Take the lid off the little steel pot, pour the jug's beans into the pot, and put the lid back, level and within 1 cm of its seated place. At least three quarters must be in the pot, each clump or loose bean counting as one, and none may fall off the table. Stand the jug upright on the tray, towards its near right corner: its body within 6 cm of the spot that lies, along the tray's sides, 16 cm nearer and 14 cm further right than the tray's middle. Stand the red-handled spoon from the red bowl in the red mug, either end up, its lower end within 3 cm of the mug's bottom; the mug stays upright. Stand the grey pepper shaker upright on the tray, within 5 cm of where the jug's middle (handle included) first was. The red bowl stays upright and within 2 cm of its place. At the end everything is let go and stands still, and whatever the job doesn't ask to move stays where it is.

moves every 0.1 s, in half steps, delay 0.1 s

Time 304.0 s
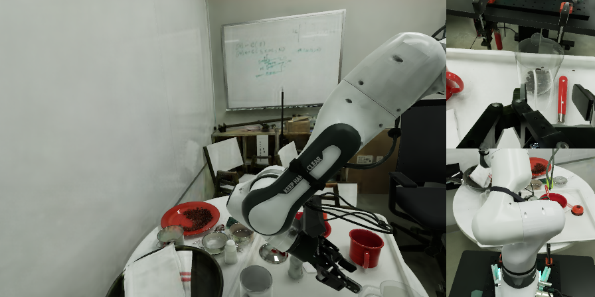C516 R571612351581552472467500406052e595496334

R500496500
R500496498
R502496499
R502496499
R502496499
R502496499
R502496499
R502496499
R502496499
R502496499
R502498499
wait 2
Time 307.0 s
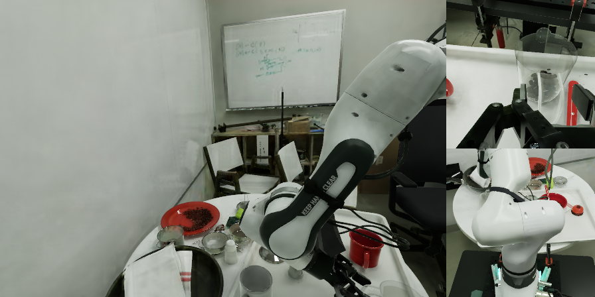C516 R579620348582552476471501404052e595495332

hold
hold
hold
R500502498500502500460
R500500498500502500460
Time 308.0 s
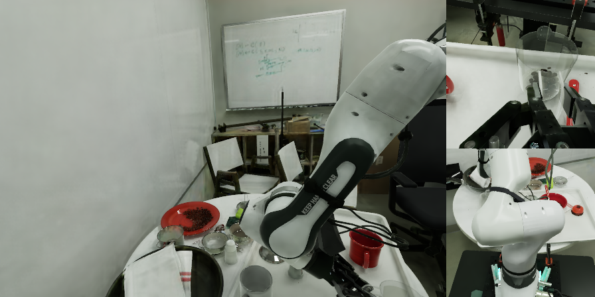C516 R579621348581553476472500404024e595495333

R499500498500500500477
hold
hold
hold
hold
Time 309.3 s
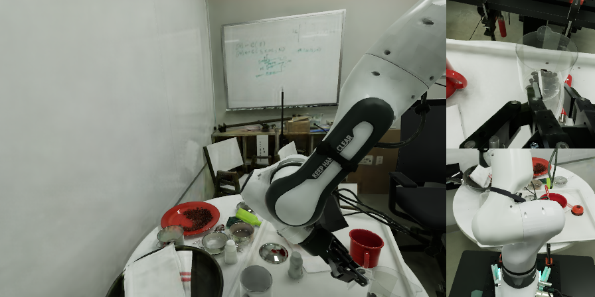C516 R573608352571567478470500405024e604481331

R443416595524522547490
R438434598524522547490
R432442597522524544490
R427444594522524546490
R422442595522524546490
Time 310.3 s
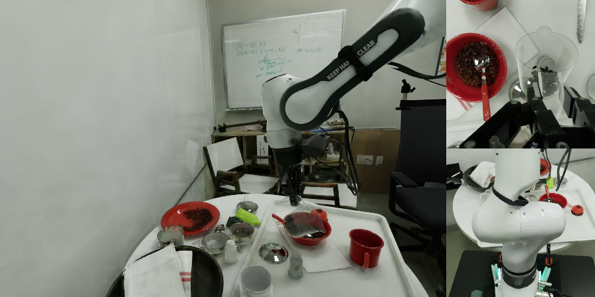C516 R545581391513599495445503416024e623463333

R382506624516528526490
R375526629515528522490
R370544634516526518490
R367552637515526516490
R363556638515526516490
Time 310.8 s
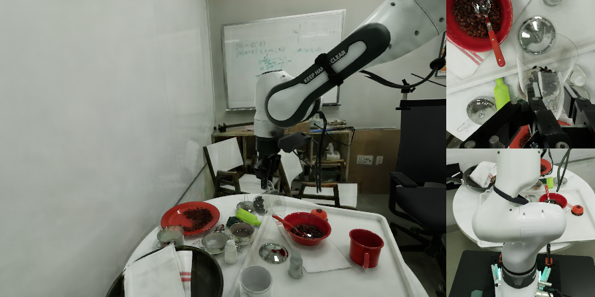C516 R527579412496600506431501427024e617471339

R363554638515526516490
R364558634517526516490
R366562631521524517490
R396582593526518521490
R424600554531510524490
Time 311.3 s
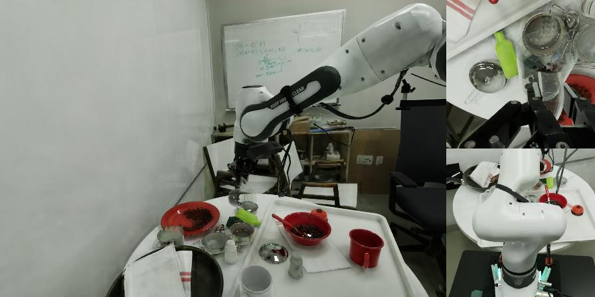C516 R508586435487598517420500440024e605491348

R452582522523504516490
R473552502515502508490
R484518496508500502490
R490500500
R494498499
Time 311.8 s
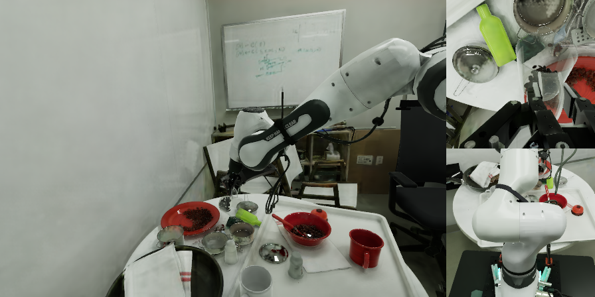C516 R501598440479594528418499443024e601501350

R495500497
R493502494
R493504494
R497506497
R500508500
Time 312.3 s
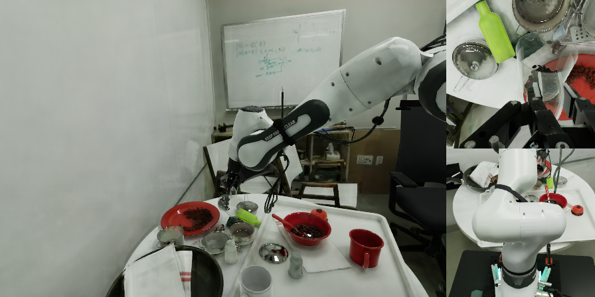C516 R500596440479593530418500443024e600501348

R503508503
R503508503
R501504502
hold
hold
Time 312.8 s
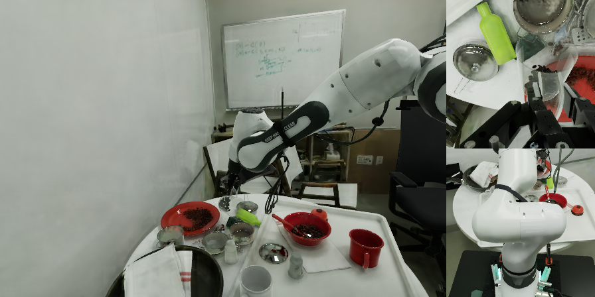C516 R501598440479593530418500443024e600501348

hold
hold
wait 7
R506508491512500509490
R513514480524500518490
R522518468536500523490
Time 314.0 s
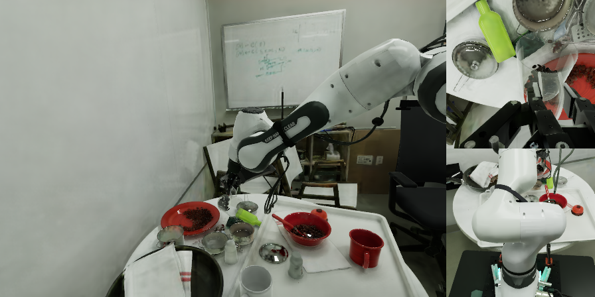C516 R500597441477592532418499442024e600501347

R536516453538502523490
R544506445536502523490
R548494444534502522490
R549490448530502521490
R548488454528502521490
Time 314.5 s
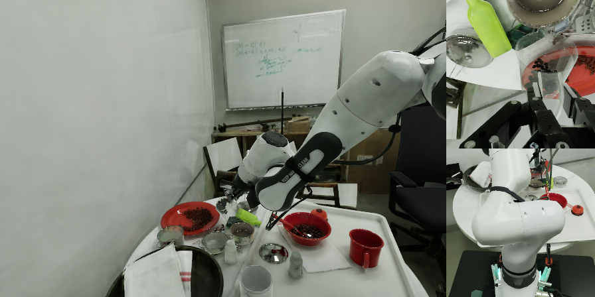C516 R501603436463577552419501442024e595500339

R543488459524504520490
R539492464524502518490
R532496469523502518490
R529498472523502516490
R526500475523502516490
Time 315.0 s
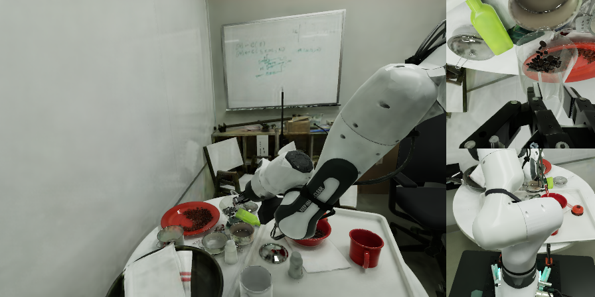C516 R506603431456564563418500442024e591502329

R524498477523502516490
R519496482518500512490
R515494487510500509490
R514490493507500506490
R513484497505500505490
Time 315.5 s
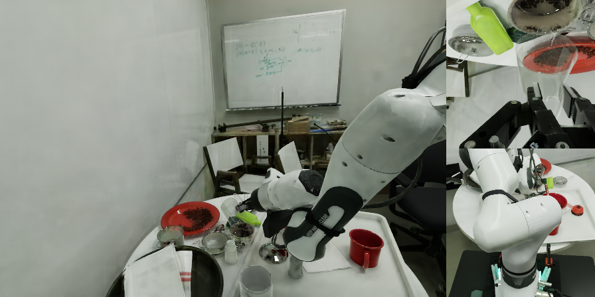C516 R508605428453556568418501442024e588508323

R511484496503500505490
R512486495
R510492492
R509494490
R506496491
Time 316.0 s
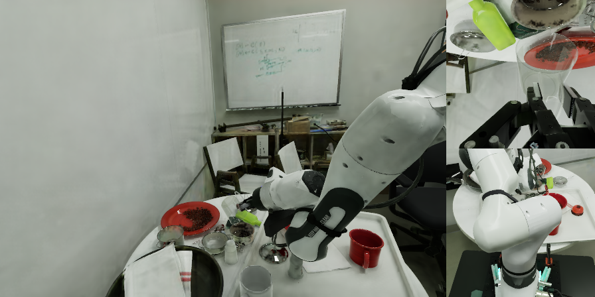C516 R509603428452553569418500443024e588508322

R503496495
R500496498
R500496500
hold
hold
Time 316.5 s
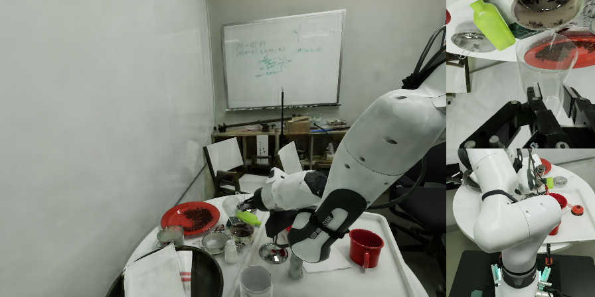C516 R509603427451553569418500443024e588507321

hold
hold
R500504502
R500504502
hold
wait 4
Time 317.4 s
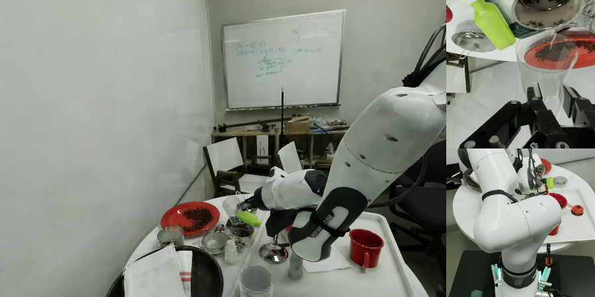C516 R510603427451553569418500442024e588506322

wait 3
R487494513484500490490
R477488527468500478490
R470468542457502471490
R467446554452502468490
R471428553450500468490
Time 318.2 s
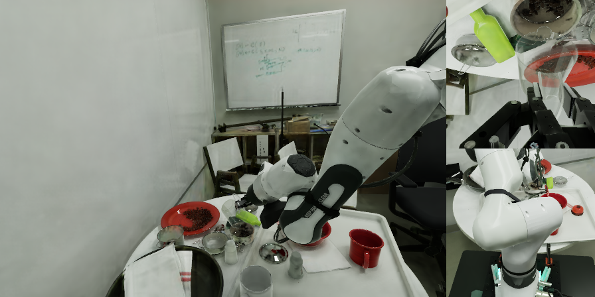C516 R507604430460569560417501444024e592500329

R473426543451496466490
R519430525450494468490
R559442510452494468490
R605460492456494469490
R635468478459494472490
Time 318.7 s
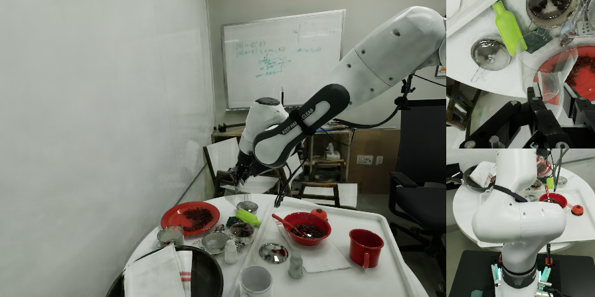C516 R511587439478591535416500445024e606486344

R650472465460496476490
R659472455460496478490
R666476449458498478490
R669478447456498477490
R669490447453498474490
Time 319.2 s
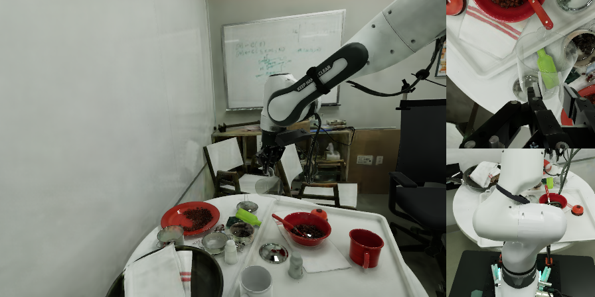C516 R539577439495599512417503445024e618474347

R668502451449498474490
R662522456447498473490
R655538461445500471490
R643554470443500470490
R633566478443500470490
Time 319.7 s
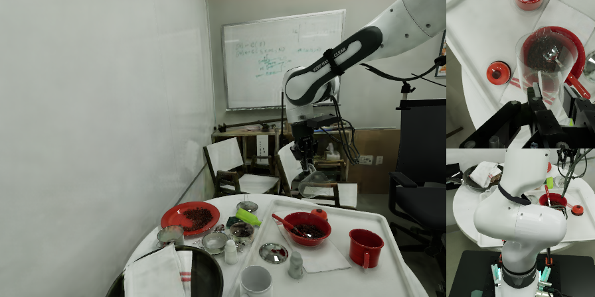C516 R574574432515597481417502444024e627470351

R624578488444500468490
R621586494444500466490
R618592497444498466490
R617596501447498465490
R596616504450496468490
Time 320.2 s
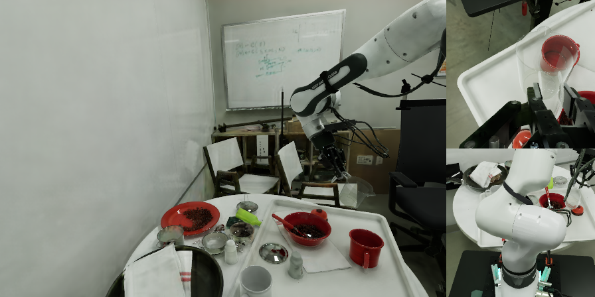C516 R603582427533579448416500446024e627482364

R574634507456496469490
R541650508463496475490
R519660507468494478490
R500624508479492485490
R490586508489492493490
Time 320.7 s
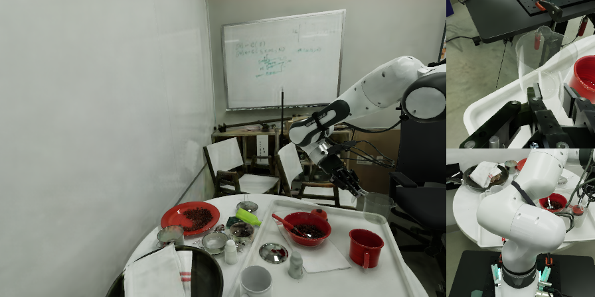C516 R617602426544556430415500447024e626509377

R484550508497494497490
R484524508
R486514505
R489518502
R492524498
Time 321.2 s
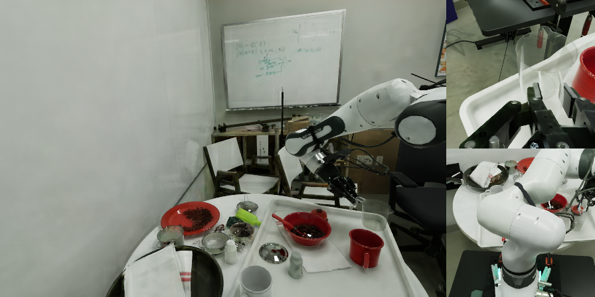C516 R616607427546553429416501446024e626522380

R495522497
R495516497
R497506497
R496496499
R496492499
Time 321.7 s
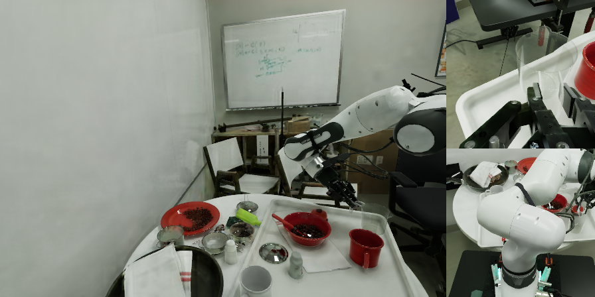C516 R616611427547553429417501445024e626526380

R496492499
R499494498
R500494498
R502494499
R502494499
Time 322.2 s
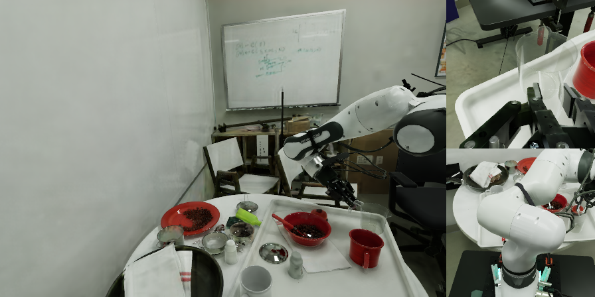C516 R615611427547553429417500445024e626526380

R500496498
R501496496
R501498496
R501498496
hold
hold
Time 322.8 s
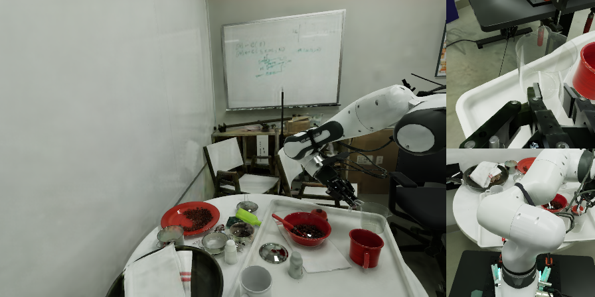C516 R616610427547553429417500445024e626526380

hold
hold
hold
R500504502
R499504504
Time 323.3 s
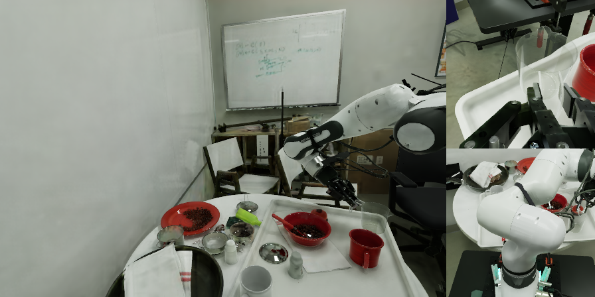C516 R616610426547552429416500445024e625525379

R497520493
R494538480
R494548474
R495550470
R495544476
R496536483
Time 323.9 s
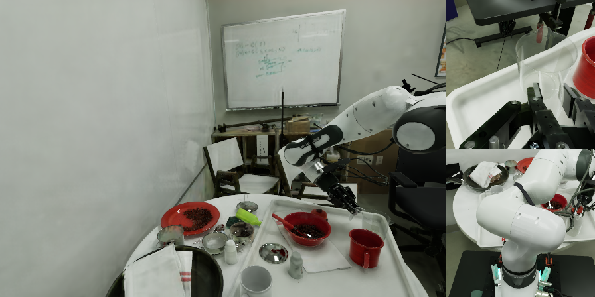C516 R615617423547553429417500444024e624524379

R496522491
R497514497
R496508499
R494506501
R494506501
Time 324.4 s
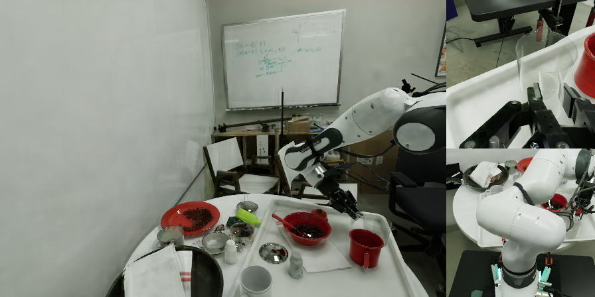C516 R615620422548553429417500444024e623524378

R494506501
R494506501
R496506501
R496506501
R498504501
R500504502
R501504502
R501504502
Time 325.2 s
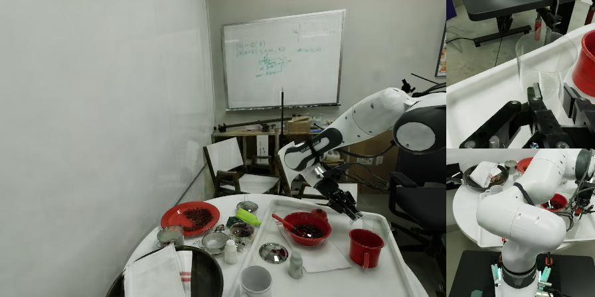C516 R615620421547553429417500445024e623525378

R501502502
hold
hold
R500502502500498500514
R500500502500498500513
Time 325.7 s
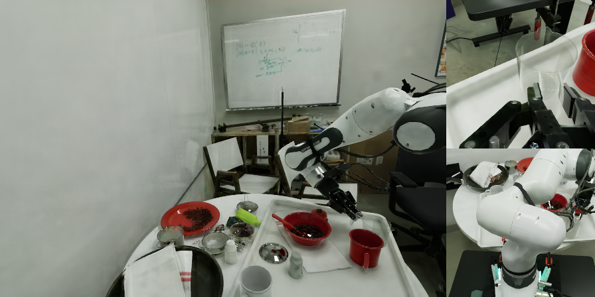C516 R615620422546553429416500445024e624525378

R500500502500498500513
R502500500498498500506
hold
hold
R502498499
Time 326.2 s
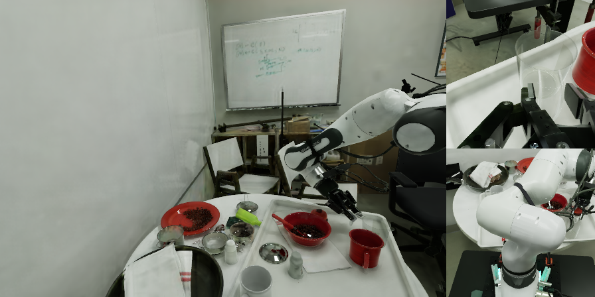C516 R614621422547553429416500445036e624525378

R502496499
R502494499
R504494501
R504496501
R504498501
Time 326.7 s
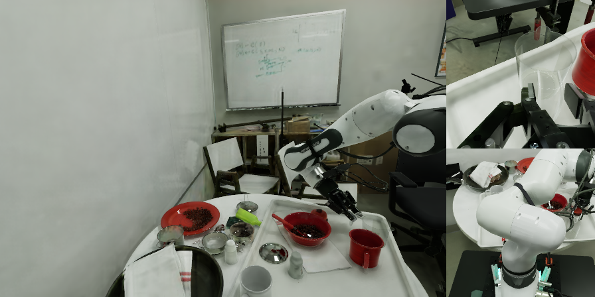C516 R614620422547553429416500445036e624526378

hold
hold
hold
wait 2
R494462509504496507500
R487424520507492512500
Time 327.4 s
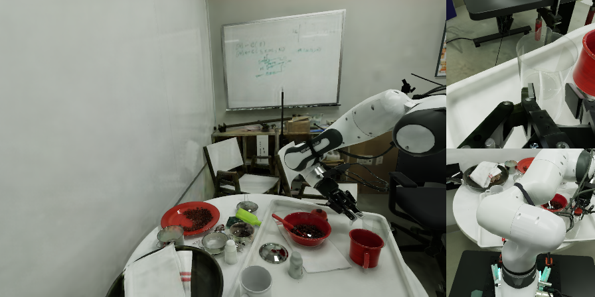C516 R615620422547552429417500444036e624524378

R461398518515484522500
R439384506523478532500
R414402480528472539500
R402424452529468542500
R401446431529466544500
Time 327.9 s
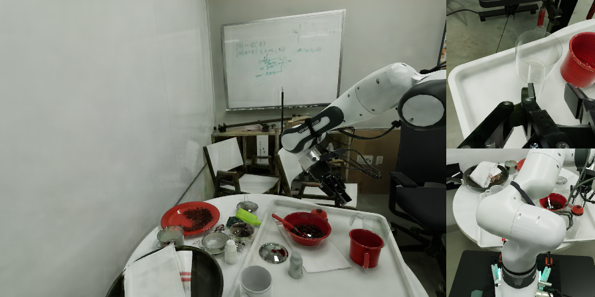C516 R605606428544568442424493435036e622508374

R407460423529464544500
R414466420530464546500
R417468423530466546500
R413476426530466548500
R408482427530466548500
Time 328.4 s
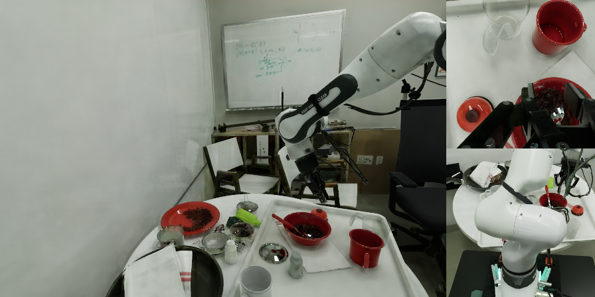C516 R581601421532588466444488418036e620483360

R398498429530466548500
R389512429530468546500
R379530430530468546500
R372542433530470546500
R381560439525474543500
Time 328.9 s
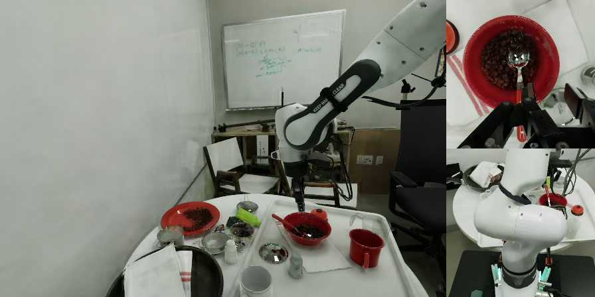C516 R556603412509599489468493405036e621473350

R391576448522478538500
R416598466514486526500
R435616479510492519500
R461590491505496512500
R477556501504500509500
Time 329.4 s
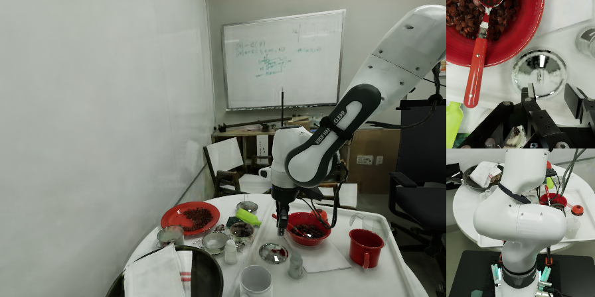C516 R538618403492600501482499402036e615478349

R486522507503502507500
R488500505503502505500
R493492504
R496494501
hold
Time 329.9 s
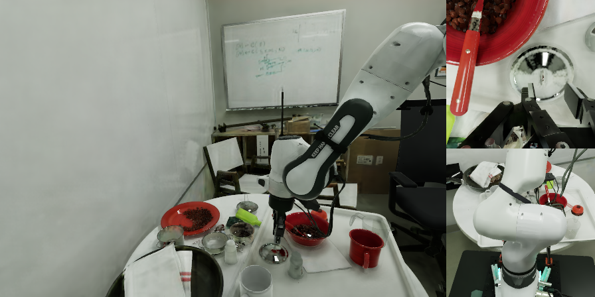C516 R535623404490599502483500401036e612483351

hold
R505500497
R507500497
R509500498
R507498497
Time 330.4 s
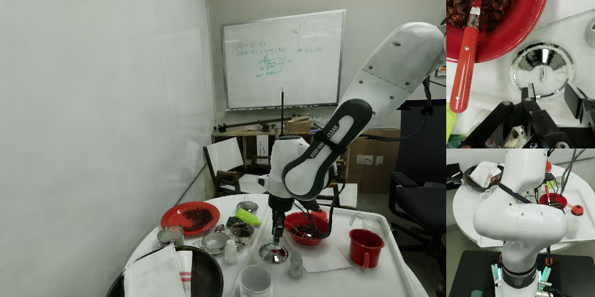C516 R535623404489599502482500402036e612483350

R504496499
R502496499
R502494499
R502494499
R502496499
hold
